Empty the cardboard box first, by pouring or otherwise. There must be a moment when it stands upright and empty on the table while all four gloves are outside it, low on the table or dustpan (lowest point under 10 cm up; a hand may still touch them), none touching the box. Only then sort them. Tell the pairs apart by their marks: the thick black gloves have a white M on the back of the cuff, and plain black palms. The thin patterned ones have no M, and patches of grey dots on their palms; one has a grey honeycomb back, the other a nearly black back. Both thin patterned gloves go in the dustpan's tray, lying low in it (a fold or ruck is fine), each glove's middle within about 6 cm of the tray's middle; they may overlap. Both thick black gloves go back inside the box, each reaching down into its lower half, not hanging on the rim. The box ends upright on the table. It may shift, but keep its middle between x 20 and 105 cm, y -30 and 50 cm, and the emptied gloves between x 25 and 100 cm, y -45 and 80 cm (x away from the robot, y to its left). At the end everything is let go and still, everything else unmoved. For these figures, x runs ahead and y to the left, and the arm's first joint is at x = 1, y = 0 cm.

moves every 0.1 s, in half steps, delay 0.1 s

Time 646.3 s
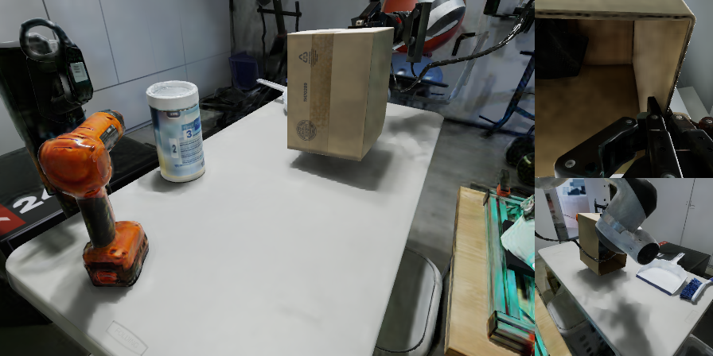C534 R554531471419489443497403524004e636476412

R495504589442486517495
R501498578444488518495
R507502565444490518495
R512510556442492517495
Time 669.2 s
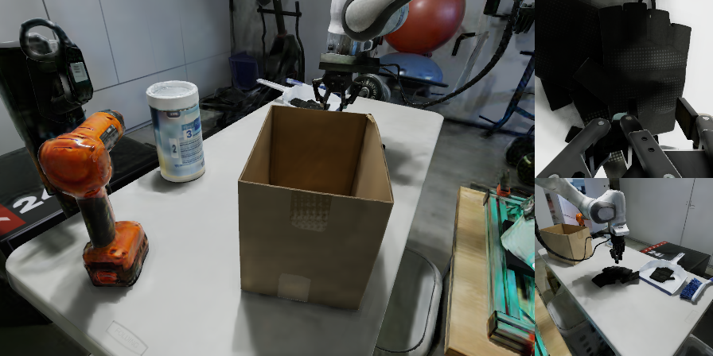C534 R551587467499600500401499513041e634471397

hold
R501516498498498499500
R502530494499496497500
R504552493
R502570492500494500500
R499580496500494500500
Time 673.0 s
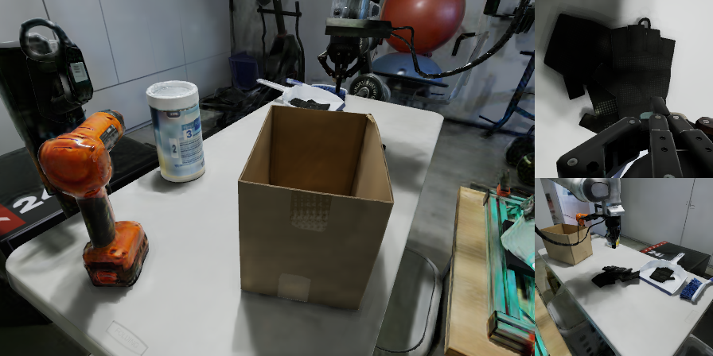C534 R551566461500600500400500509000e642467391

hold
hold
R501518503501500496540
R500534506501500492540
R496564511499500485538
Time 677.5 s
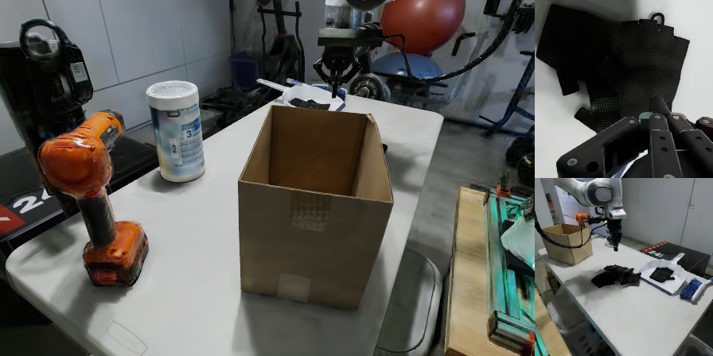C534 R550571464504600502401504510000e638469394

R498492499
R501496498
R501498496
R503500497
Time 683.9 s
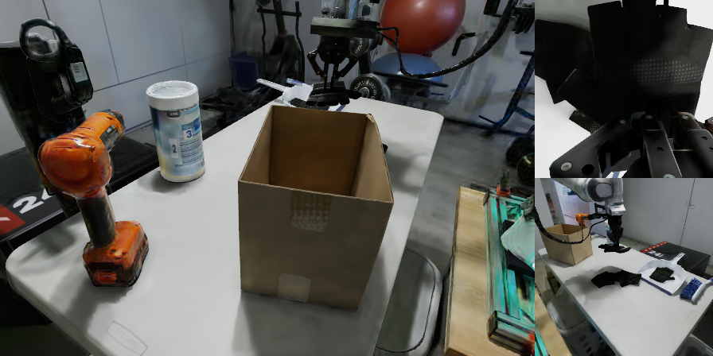C534 R544565460499600500402499519013e640468392

R471376367
R468372356502506501490
R467386347502506501490
R465398344502506501490
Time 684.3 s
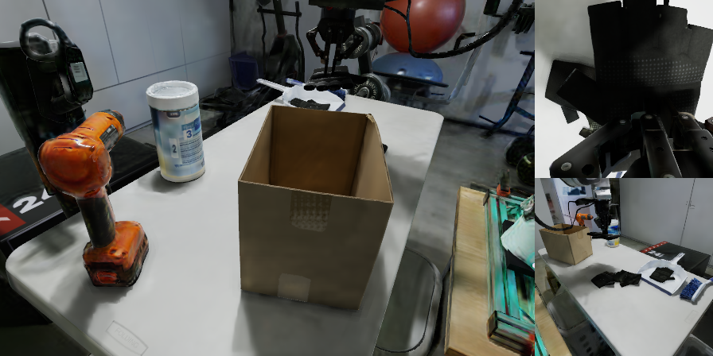C534 R539547439499600500402499521013e646466386

R462416341500506500490
R461426339500506500490
R458440336500508500490
R455450331500508500490
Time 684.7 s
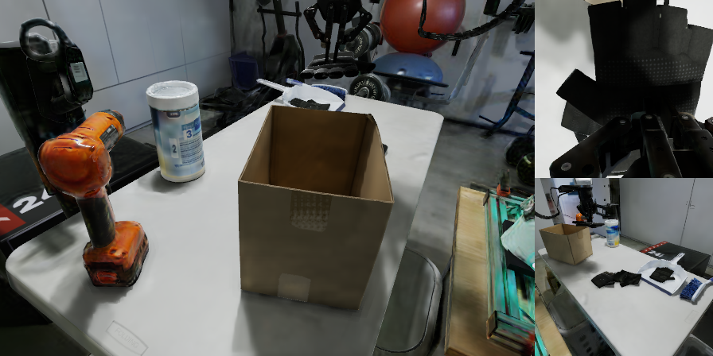C534 R534536414499600501403499524013e650465381

R454466326498508499490
R453478324498508499490
R451500329498508499490
R448520333496506499490
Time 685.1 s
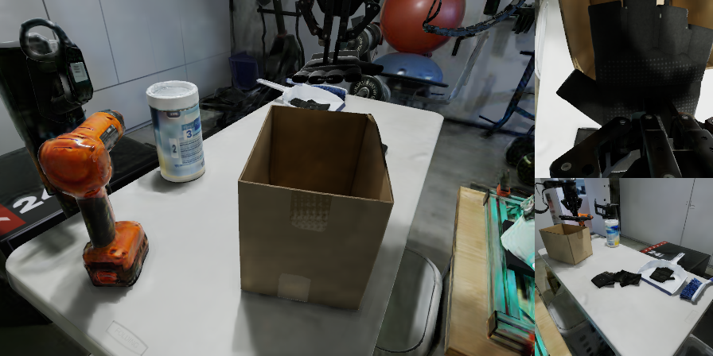C534 R529532387498600502404498528013e649465378

R450550358496506499490
R451572382496506501490
R455600423495504503490
R465620453
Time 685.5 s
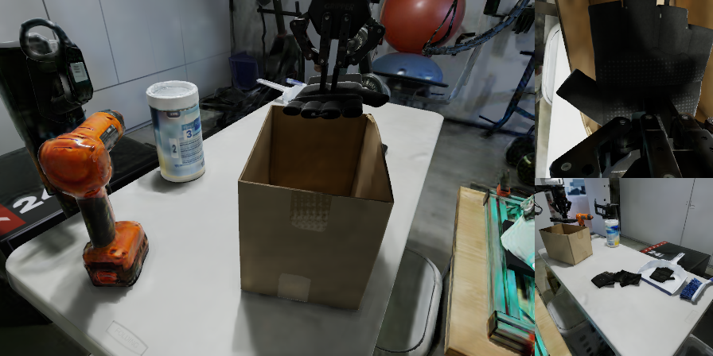C534 R525540367500600502405500530013e644466376

R475640479
R482652492
R487660496
R489666494
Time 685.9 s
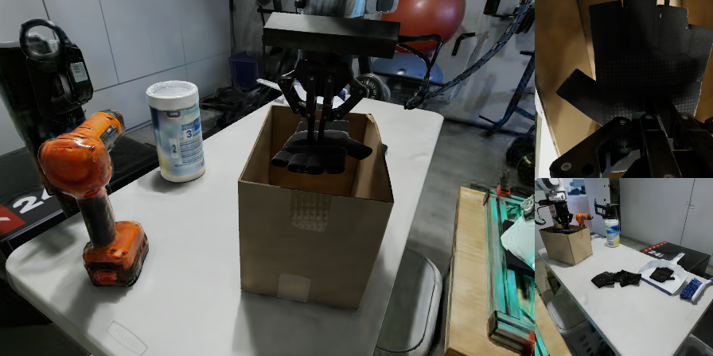C534 R523561365501600501405500531013e638467377

R492662493
R490658493
R490638493
R488622492
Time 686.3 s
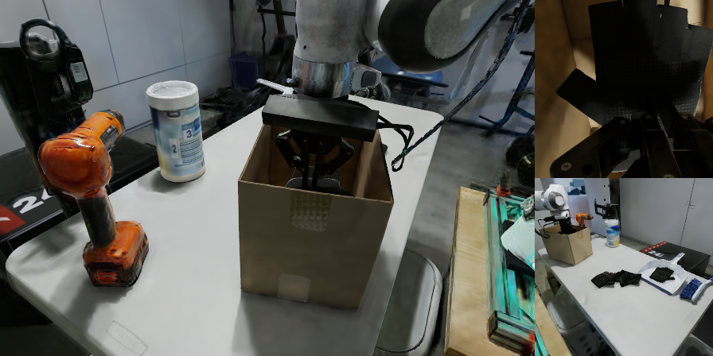C534 R523585365501600501405500531013e631470378

R485588493
R485562493
R485534495
R485514495
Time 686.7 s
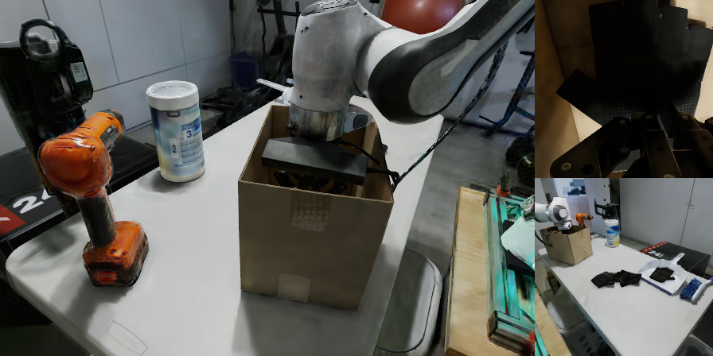C534 R524597365501600501405501530013e625472378

R487504496498500506514
R487500496498500506509
R487500496498500506509
R487500496
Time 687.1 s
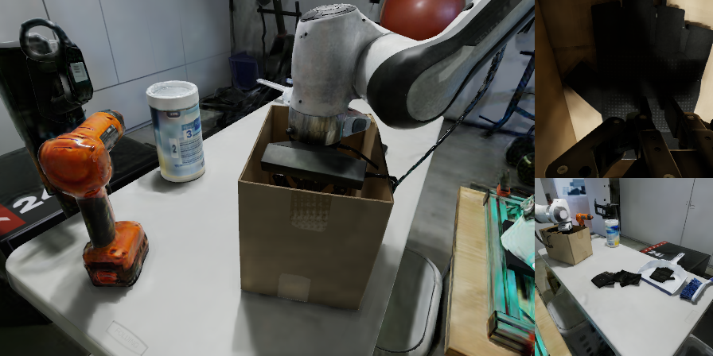C534 R523598365500600501405500530021e625473378

R490502497
R494502498
R498504499
R501504498
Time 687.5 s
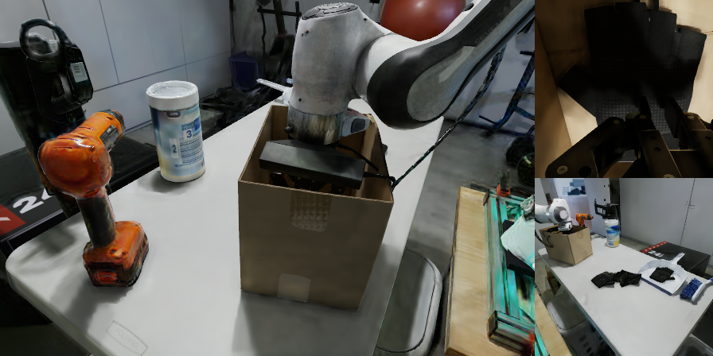C534 R522597365498600501405498530021e625473378

hold
hold
hold
hold
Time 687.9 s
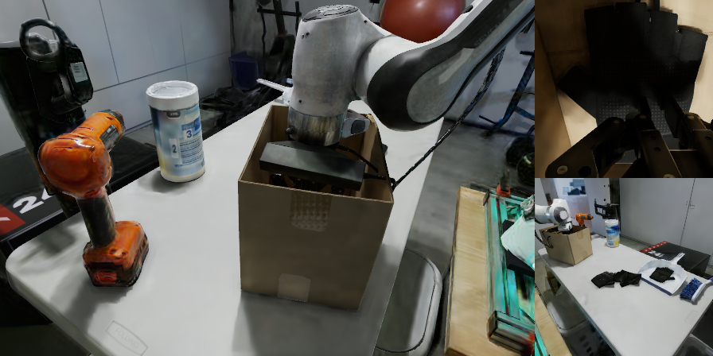C534 R522598364498600500405498530021e625472378

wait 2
R500470500
R499440502
R499386502
R504340501
R509308499
R513294498
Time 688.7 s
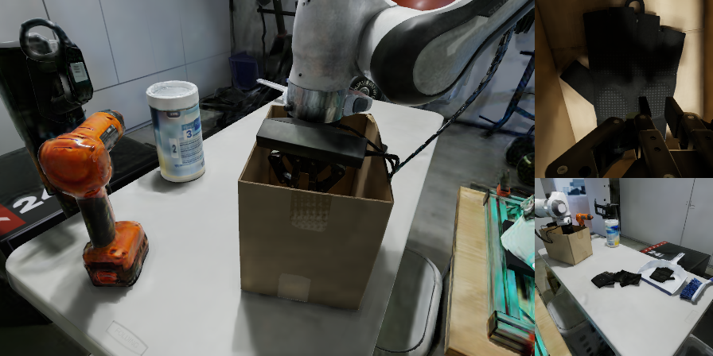C534 R520582365497600501405497532021e631470378

R518298504497496495500
R518308508497494495500
R526336536495492494520
R531364560495488494520
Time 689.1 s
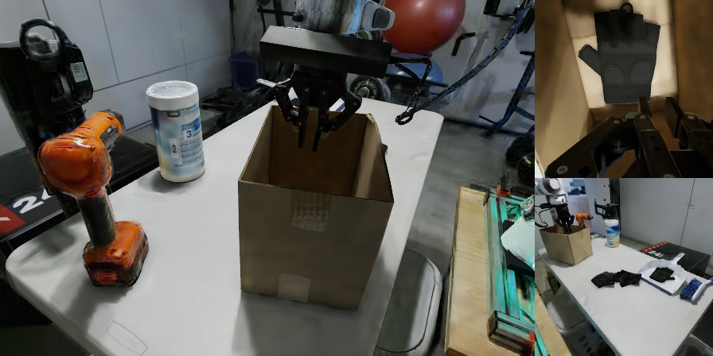C534 R521553366496600503405496532024e641467376

R545410602495486494517
R556444635495484494507
R566476657494484494500
R575496666494484494500
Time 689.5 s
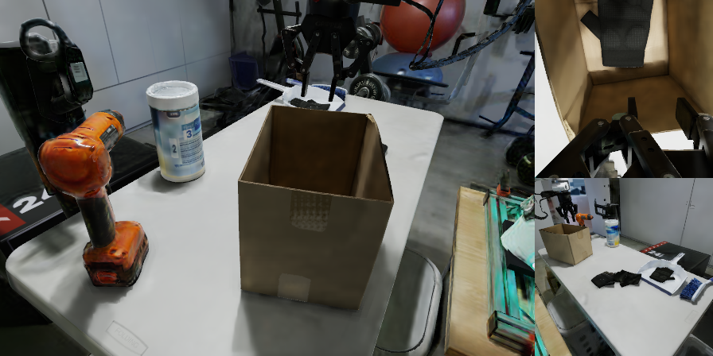C534 R525543382496600503404496528042e646465377

R581514668494484494500
R582522664493484496500
R580528659494484498500
R576534658496486501500
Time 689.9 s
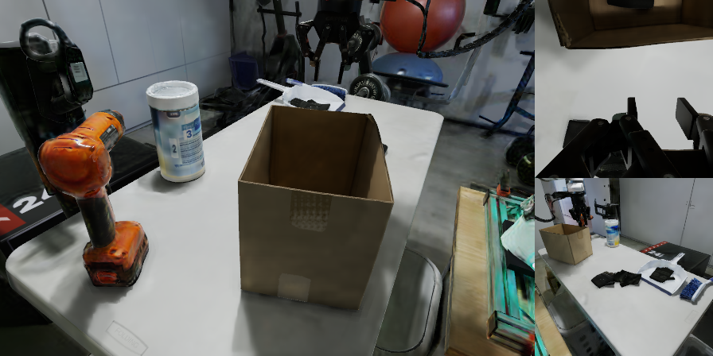C534 R536546413500600502403499523042e650465380

R570542656496486501500
R568548658497486501500
R565558659497484501500
R559566659500484500500
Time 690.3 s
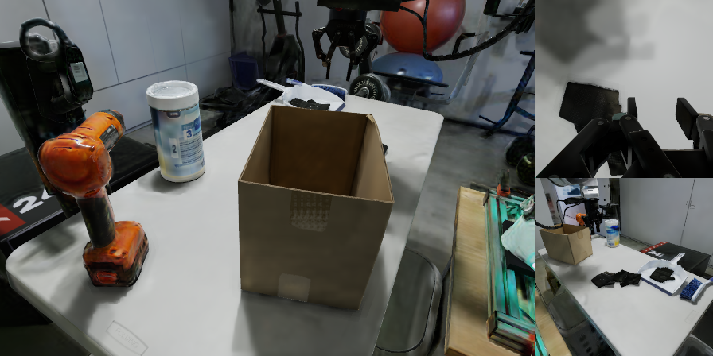C534 R546552438499600501402499520042e651465384

R555580658500484500500
R551588657500484500500
R547602649501484498500
R545612644499486497500
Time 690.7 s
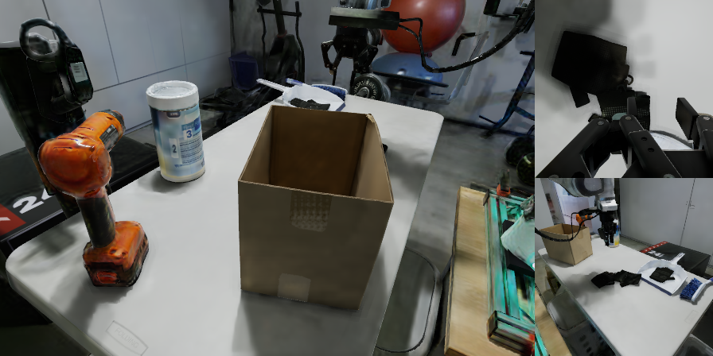C534 R555565462499600501401499515042e646467390

R539624630498486499500
R531632621498488499500
R520620596497490501500
R512606575497492501500
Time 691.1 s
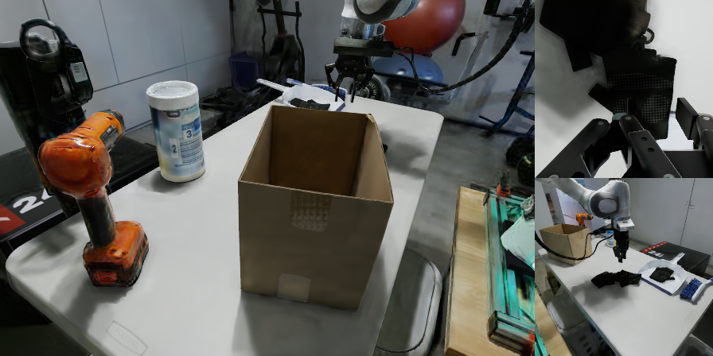C534 R562584480500600501401500512042e637470398

R498564547497492501500
R491528529497492501500
R487502515497494501500
R486490510499494504500
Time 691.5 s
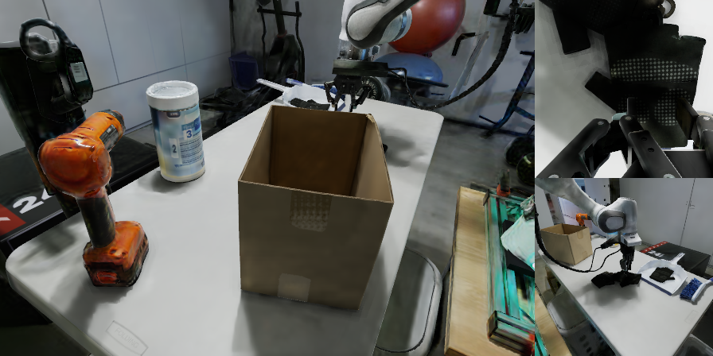C534 R563594485501600501401501511042e632474404

R489488507499494504500
R492490504497494503500
R496494505
R499496502
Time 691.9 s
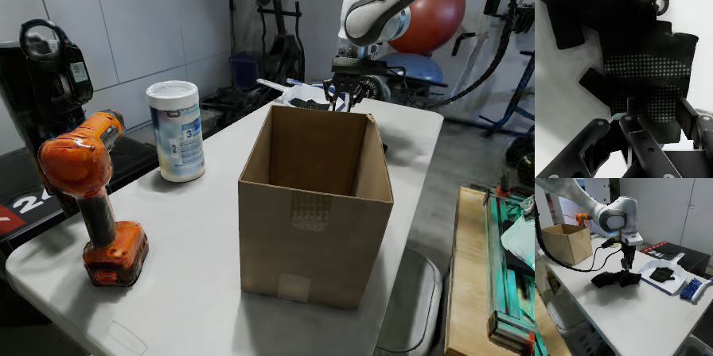C534 R562592486499600501400498509042e632474404

hold
hold
R501502496
hold
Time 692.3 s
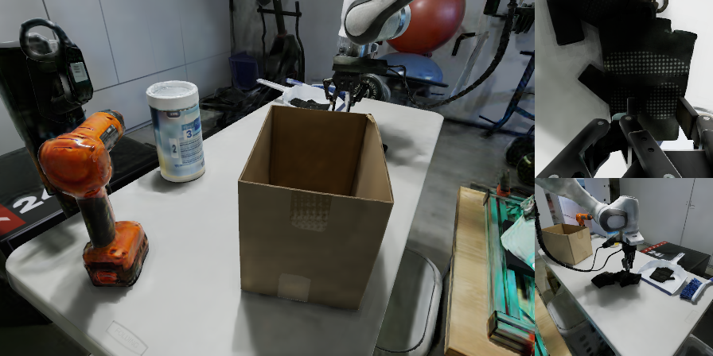C534 R562592486499600500400499508042e632474404

hold
hold
hold
hold
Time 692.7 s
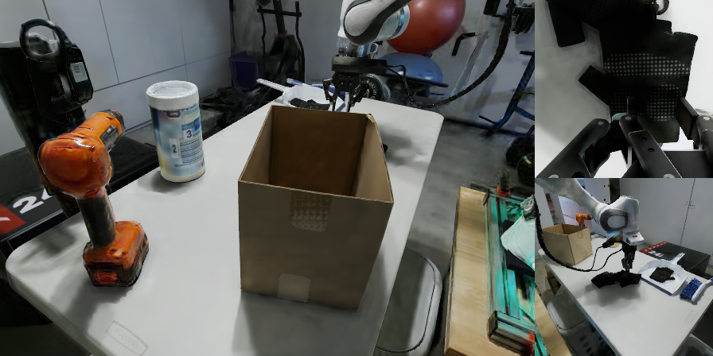C534 R562592486499600500400499508042e631474404

hold
R502512501
R501526503
R501546503501498498500
R501562504
R499570508
R497574510504496501500
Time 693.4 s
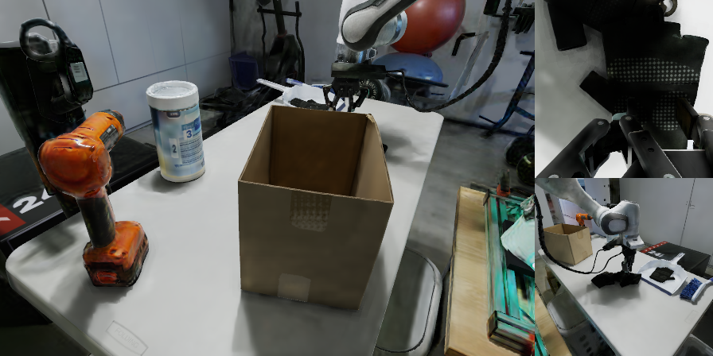C534 R563599486501600498400501508042e629476406

R497562510505496504500
R496548507505498504500
R496530505505498504500
R497524501
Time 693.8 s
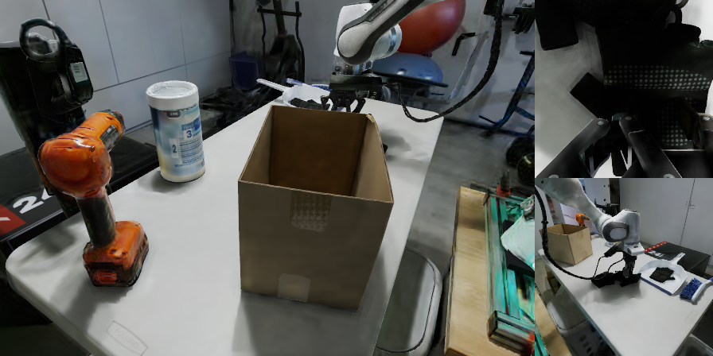C534 R563605486502600499400502506042e626478408

R497526501503498503486
R497526501503500503486
R499528502503500503478
R502532501503500503489
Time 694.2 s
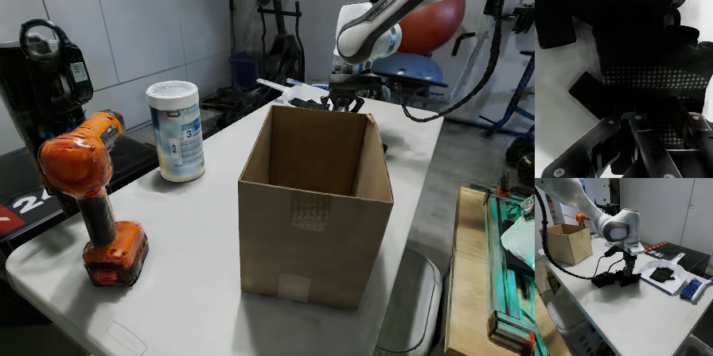C534 R562604487501600499400501506027e626478408

R502530501503500503475
R502530501503500503485
R503530499503498503486
R503532499503498503490
